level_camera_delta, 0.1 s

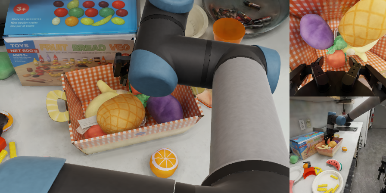R -9 703 529, -18 98 12, -98 -16 -12, 72. Camera 775, 0 82 57, 100 0 0

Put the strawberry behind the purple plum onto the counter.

R500507500500500500488
